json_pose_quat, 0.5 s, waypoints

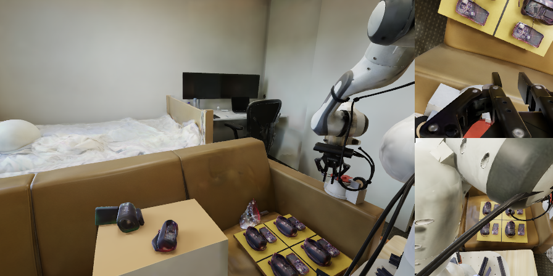R 396 -430 347, -1 4 -100, 97 25 0, 24. Camera 1 467 776, 81 -52 -28, -54 -84 0
{"arm": {"position": [0.396, -0.430, 0.347], "rotation": [0.017, -0.612, -0.791, -0.013], "gripper": 0.024}}

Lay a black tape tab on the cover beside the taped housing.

{"arm": {"position": [0.374, -0.477, 0.359], "rotation": [0.021, -0.622, -0.783, -0.017]}}
